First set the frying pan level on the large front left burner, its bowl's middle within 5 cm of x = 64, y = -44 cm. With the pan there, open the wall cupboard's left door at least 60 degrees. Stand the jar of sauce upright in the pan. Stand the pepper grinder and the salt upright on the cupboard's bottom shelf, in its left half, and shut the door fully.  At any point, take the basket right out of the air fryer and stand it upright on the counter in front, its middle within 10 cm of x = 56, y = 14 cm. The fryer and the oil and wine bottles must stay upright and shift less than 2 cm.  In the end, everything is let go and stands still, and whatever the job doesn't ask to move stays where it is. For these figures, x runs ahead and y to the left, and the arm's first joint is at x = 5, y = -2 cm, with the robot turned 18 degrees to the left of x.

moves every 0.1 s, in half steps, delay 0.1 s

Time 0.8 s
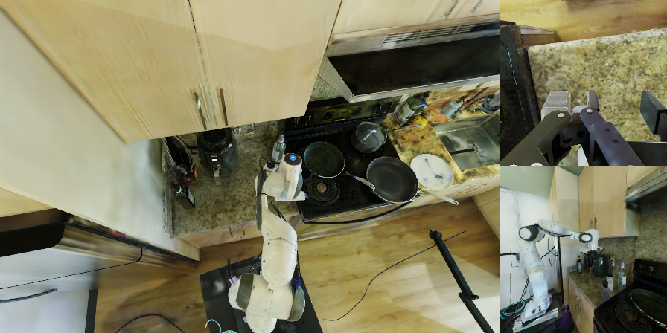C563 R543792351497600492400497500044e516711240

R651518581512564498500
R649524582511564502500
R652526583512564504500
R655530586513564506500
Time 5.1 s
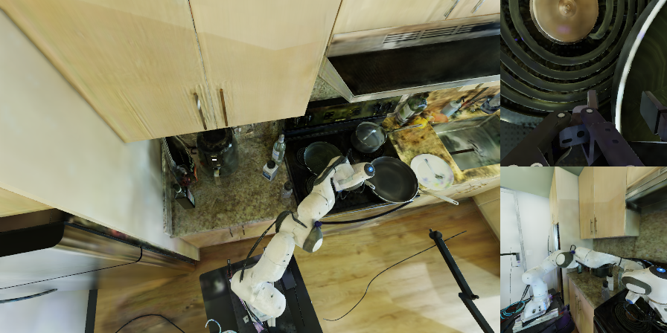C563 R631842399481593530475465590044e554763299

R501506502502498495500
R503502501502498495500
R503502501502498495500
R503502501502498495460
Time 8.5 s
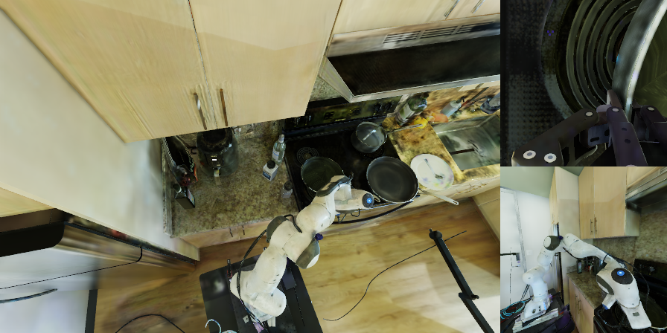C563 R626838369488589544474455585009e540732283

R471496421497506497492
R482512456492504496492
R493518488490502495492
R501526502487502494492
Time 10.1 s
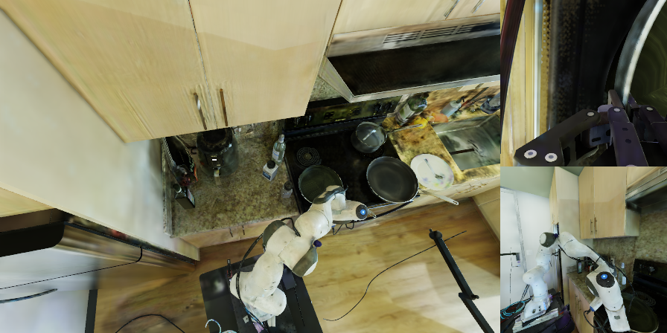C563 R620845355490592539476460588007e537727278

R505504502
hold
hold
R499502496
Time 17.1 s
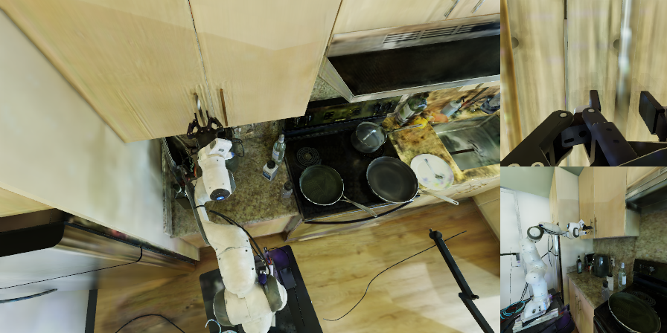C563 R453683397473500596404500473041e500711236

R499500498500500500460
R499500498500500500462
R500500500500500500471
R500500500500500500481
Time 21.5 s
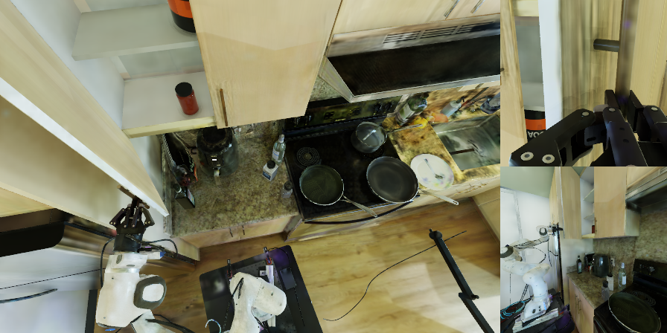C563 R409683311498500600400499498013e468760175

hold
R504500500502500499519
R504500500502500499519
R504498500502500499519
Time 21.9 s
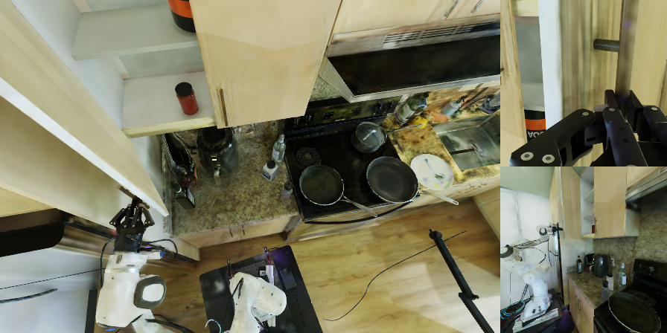C563 R409683311498500600400499498017e468760175

R504498500502500499511
R506498481
R505498462
R505498428
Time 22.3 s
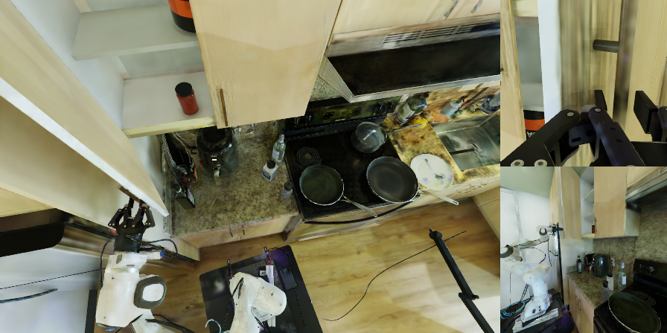C563 R409683311498500600400500498032e468760175

R509500397
R538500382498498501500
R569498381496494500500
R620494422492488501500
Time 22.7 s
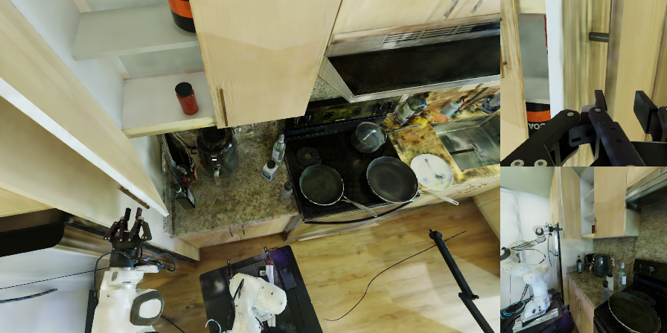C563 R410683298497499600400500497032e472765171

R659496463489482500500
R681498506487478499500e665466461
R684500530484476497500e672454475
R662498564483472495500
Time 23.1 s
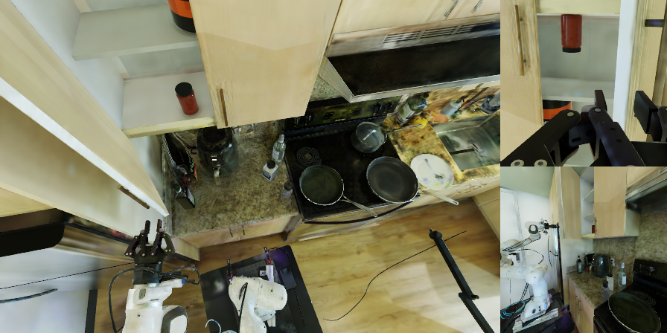C563 R432679291491502600400499491032e488765164

R640494591483470494500
R603488628483470494500
R574482654482470492500
R538478678482472492500
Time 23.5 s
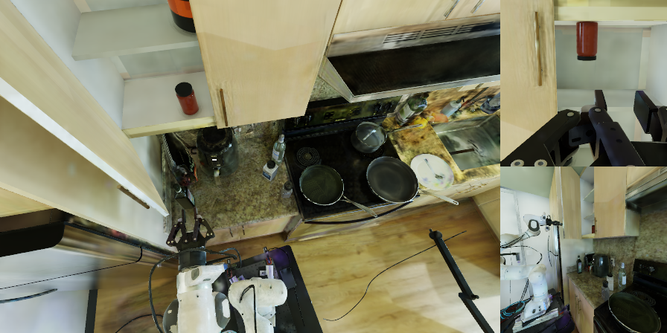C563 R456676301479510597402498479032e507756165

R514474689481474490500
R488470694482478492500
R472468698484482491500
R455470698486486492500
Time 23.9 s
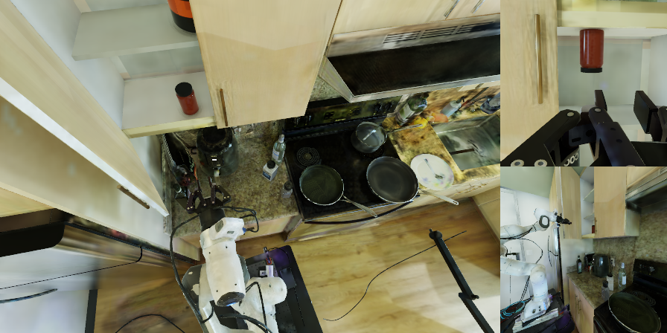C563 R464674325470518593405498469032e515737179

R443474698488490491500
R428478697489494493500
R416482695491496493500
R410486691493500494500
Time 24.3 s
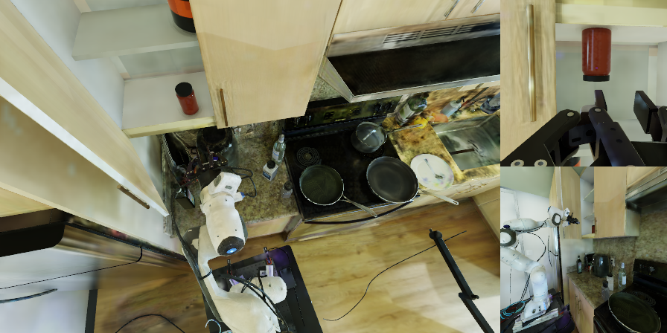C563 R459671351467525591406498466032e513721200

R409488687494502496500
R417488669495504498500
R425488651496506500500
R440488620
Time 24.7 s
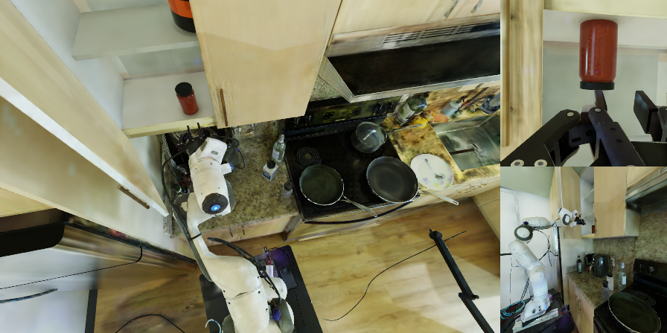C563 R450671375468529590406501467032e507713221

R451490593
R464494558
R472496534
R476500517
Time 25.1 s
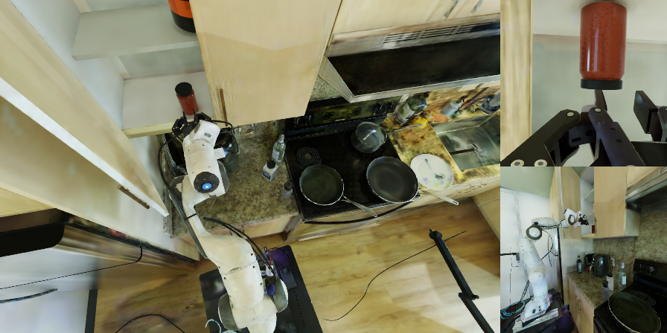C563 R445669387469529591405500468032e504711235

R478506510
R478510510
R480514509494502500500
R483512511
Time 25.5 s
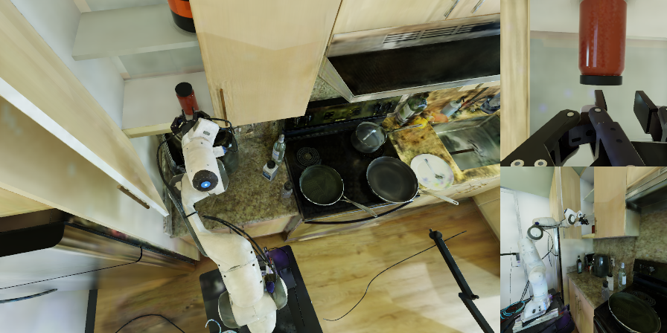C563 R444668388469529591405500468032e503711236

R488508509
R496502506
R498500501
hold
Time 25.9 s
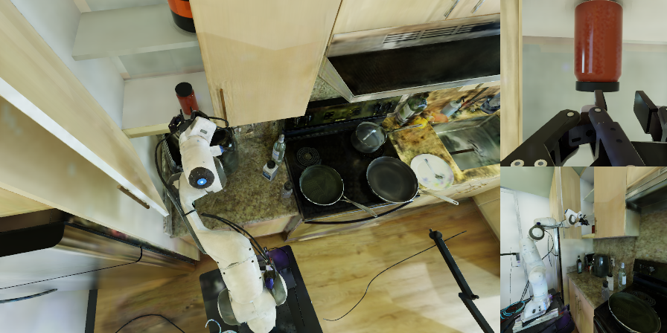C563 R442670389470530590405499469032e503711238

hold
hold
hold
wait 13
R499508513499502498540
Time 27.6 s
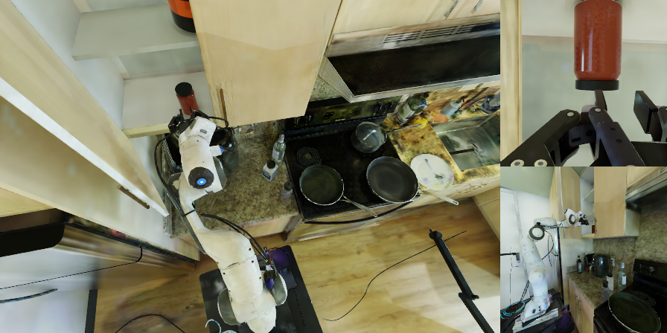C563 R442669389470530590405499469032e503711239

R494510525497502499540
R489516545497504499540
R485518563496506500540
R484516583496508500536
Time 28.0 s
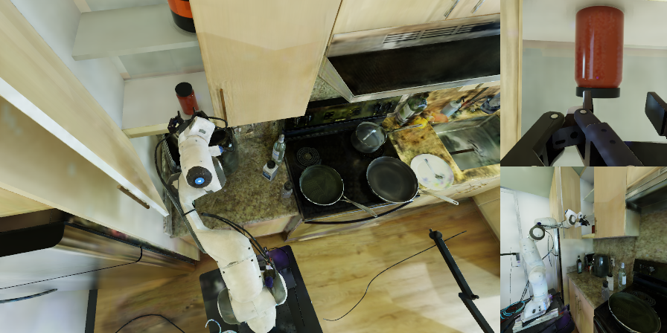C563 R442672391472532590405501470056e503711240

R481512594496508501528
R480510601497506503519
R480510603497504503511
R480510603
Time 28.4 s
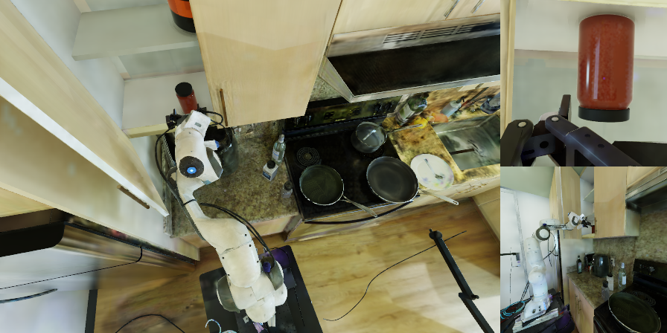C563 R439677401477535591403502474087e501712250

R480508601
R478506596
R475506588
R476504575
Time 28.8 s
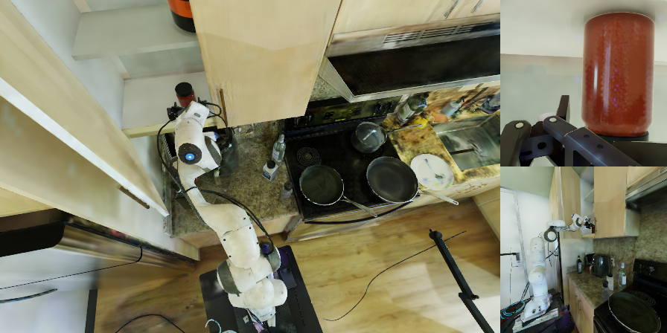C563 R438681412478536590403502476088e500715262

R476502562
R480496544
R483492530
R488488519
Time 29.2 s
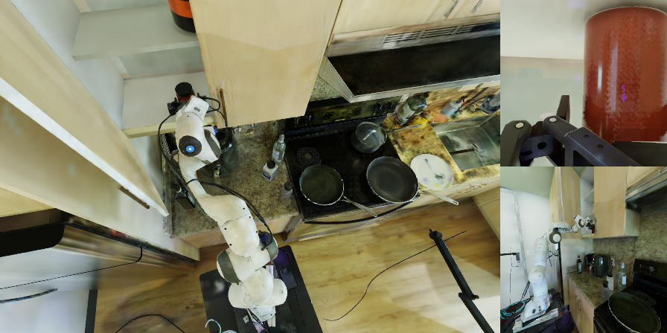C563 R436683420477536590403501475088e499718269

R490488514
R491488512
R495490508
R498492505
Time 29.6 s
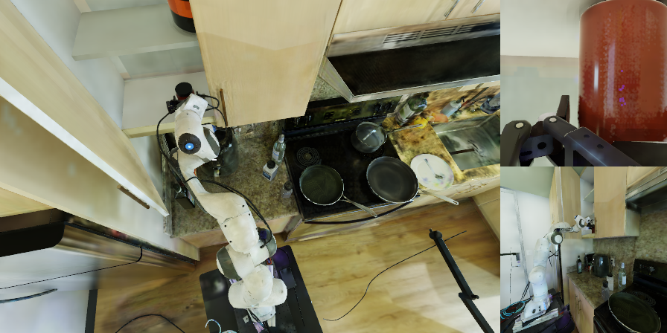C563 R435683421477536590403500475088e498719272

R501496502
hold
hold
R500502496
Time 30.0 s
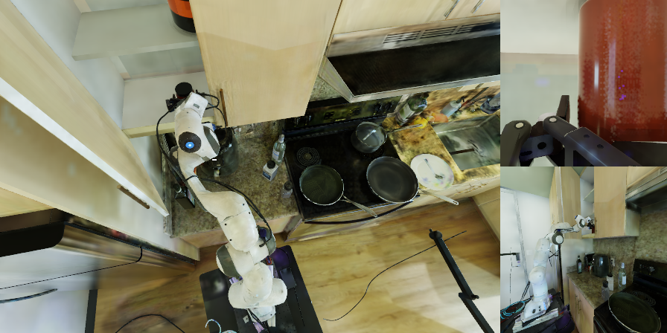C563 R434682422476535590403500475088e498720274

R500502496
R501502497
R501502497
R501502497
R501502497
R501502497
R501502497
R501502497
R501502497
R501502497
R501502497
R501502497
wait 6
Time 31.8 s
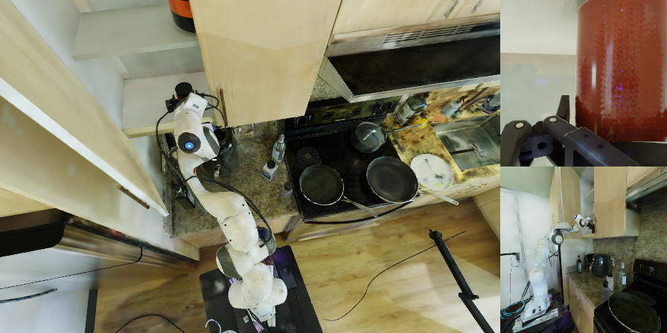C563 R434682422476536590403500475088e498720273

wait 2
R504500500500502500460
R504500500500502500460
R503500501500502500460
R502500499501502502460
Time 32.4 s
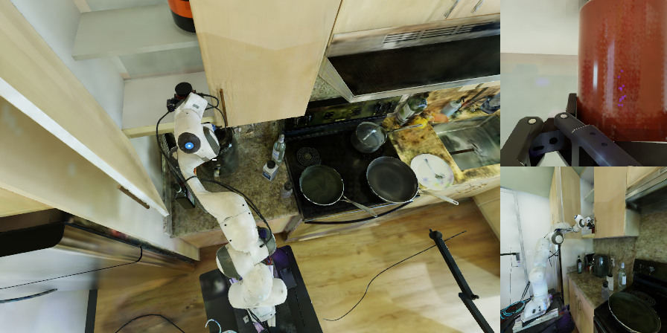C563 R435682422477536590403500475075e498720273

R500500500501500502460
R500500500501500502460
R498500501501500502460
hold
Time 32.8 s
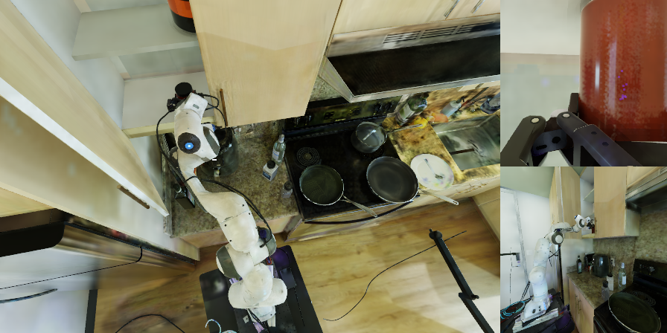C563 R435682422477536591403500475073e498720273

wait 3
R499486492
R503472484
R511464460500506500490
R519456436500510500490
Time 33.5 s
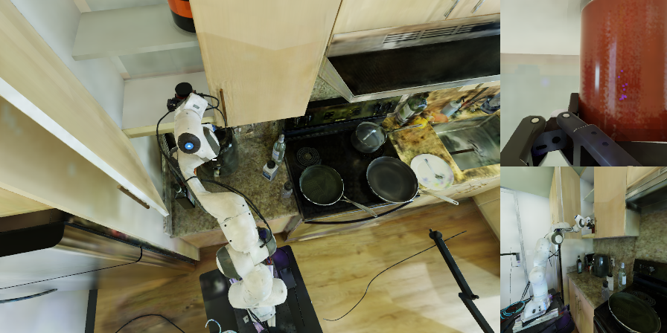C563 R435682421477536591403499476073e498719272

R532454397502518499490
R545456366502526499490
R566468337501536497490
R583480320501542497490
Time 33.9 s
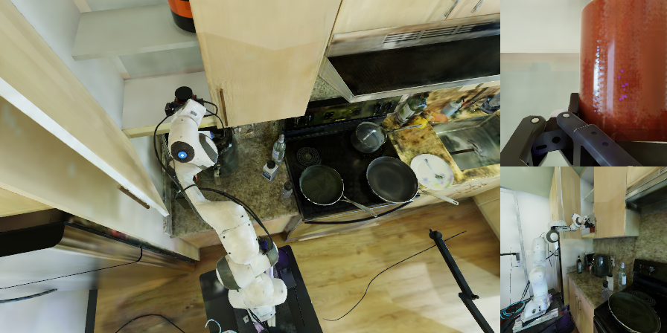C563 R438678410484536592401498484073e499715261

R613504333501548497490
R637526352499552498490
R661550388499554498490
R670564418499552496490
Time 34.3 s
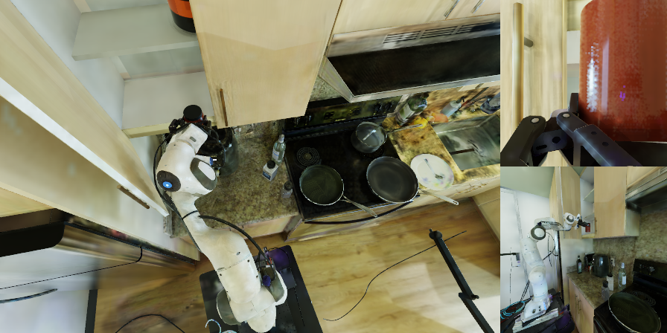C563 R452680388506538592400498508073e502711237

R672570441499550496490
R667568451499548498490
R661566456499546498490
R654562456501546497490
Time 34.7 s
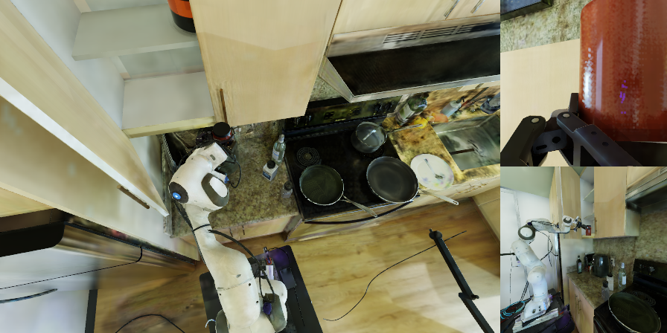C563 R479694380530542586406498534073e502713222

R649562460500542496490e491514452
R645562466502540495490e490512461
R640568474502536495490
R637570484502534495490
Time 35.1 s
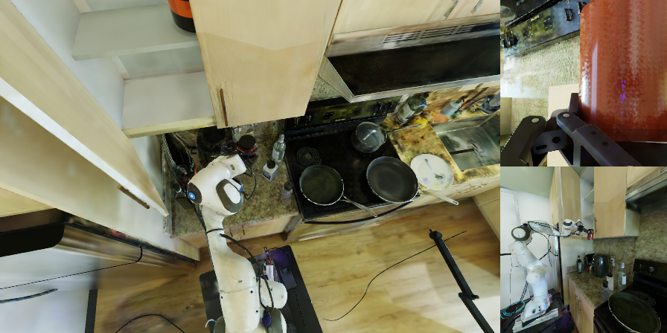C563 R504710375549544575417498556073e501714215

R631574492502532495490
R625576503504528492490
R618578514505522492490
R613582524505518492490
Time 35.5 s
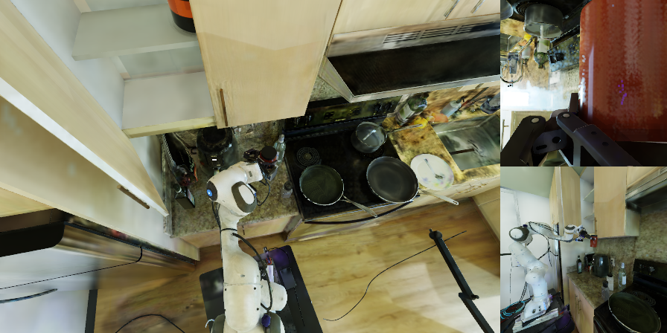C563 R526728373563546563429499571073e499715214

R609586535506514493490
R605588547506512493490
R602592556506510493490
R600592563505508492490
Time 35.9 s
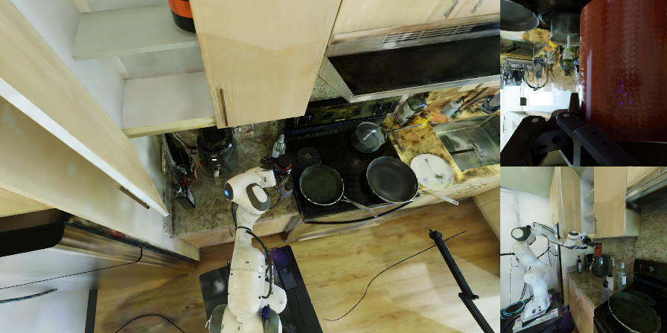C563 R545748374570544556438500578073e498714220

R599592566505508492490
R598592569506506493490
R597586567506506493490
R598582564506504493490
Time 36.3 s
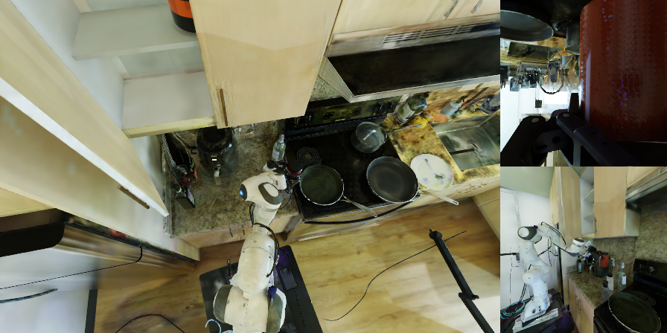C563 R562768378575542551444500583073e501712232

R601574559506502493490
R602566558506500493490
R605556553506498493490
R606548551506498493490
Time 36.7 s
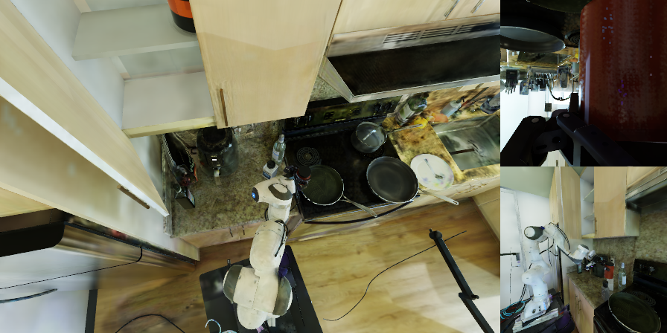C563 R577787379578541548447501585073e508711245

R606540544506496493490
R603536543506494493490
R602532539506494493490
R603530537506492493490
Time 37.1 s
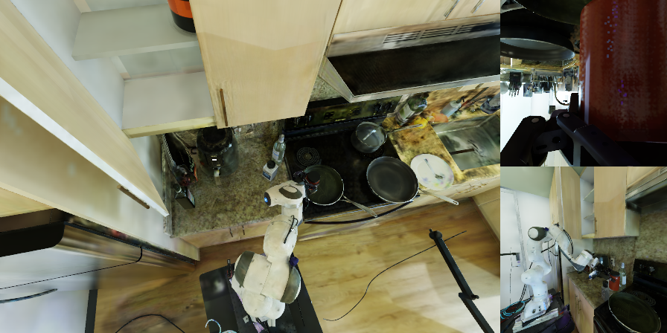C563 R593801378578540547448501585073e516713254

R602532535506492493490
R602534535506492493490
R587540538506494493490
R573544541506494493490
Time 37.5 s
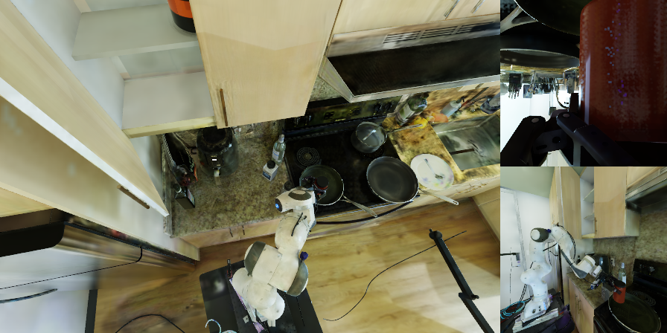C563 R606812375578539549447500585073e523715260

R548542549506494493490
R534536551506496493490
R524526553505496492490
R519518553507496491490
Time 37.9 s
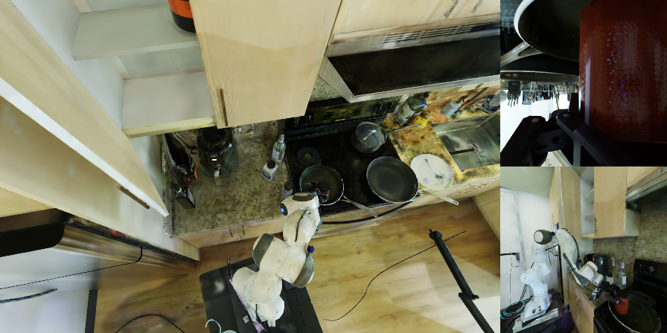C563 R612824374577540549447500585073e530719266

R517504553507496489490
R515494552507496489490
R511486553507496489490
R510492550505496492490
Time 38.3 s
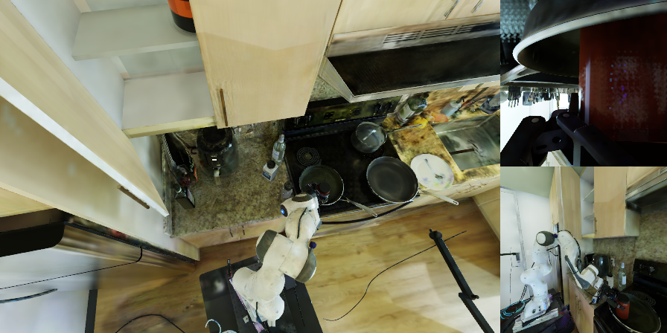C563 R613829374578539549447500585073e532721270

R507498549504496492490
R506504547504496494490
R506504545502496495490
R506504545502496495490
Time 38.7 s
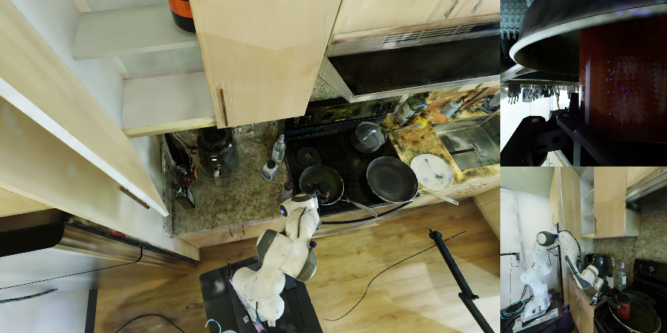C563 R614829375578537550447499585073e533721270

R503504544500496496490
R503504544500496496490
R503504544
R503504544
R504504539
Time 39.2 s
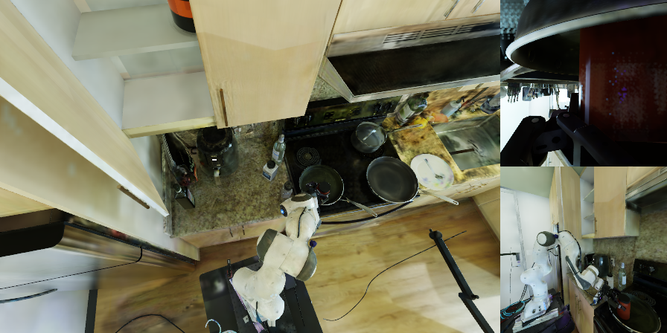C563 R614830376579536550446499584073e533722271

R503504531
R502504518
R501504508
R499504503
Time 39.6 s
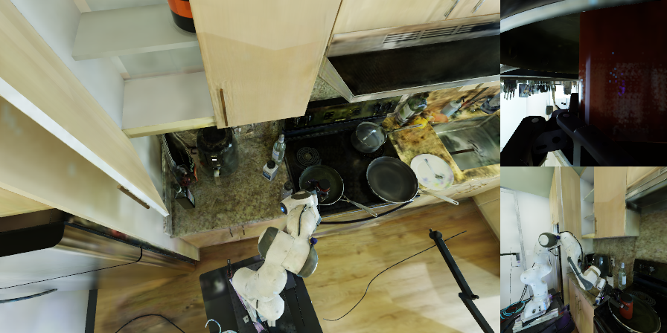C563 R614829380579535551446499584073e534723273

R498504501
R498504501
R498504501
R498504501498498501515
R497504499498498501515
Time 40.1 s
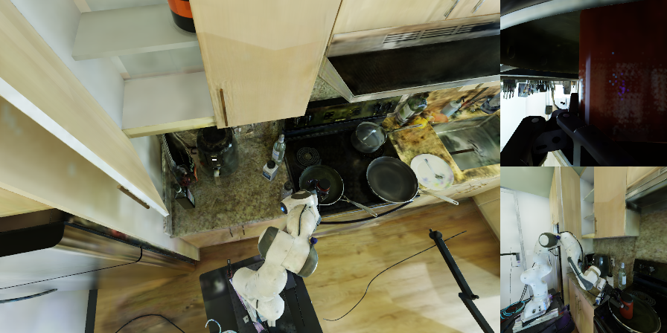C563 R614829380579535551445500584073e535724274

R497504499499500503515
R500498500500500500509
R502488499
R504482499
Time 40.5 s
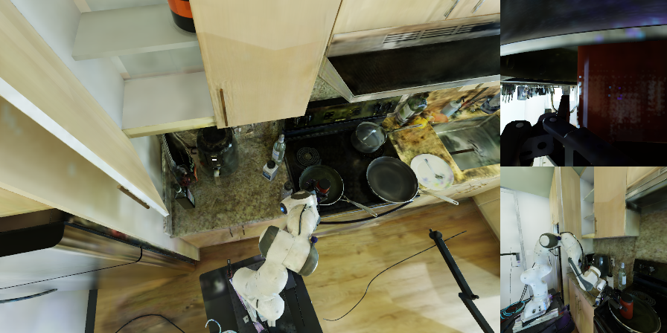C563 R614832380578536551445500584088e535724274

R490474489
R475468479
R453456464
R434446448
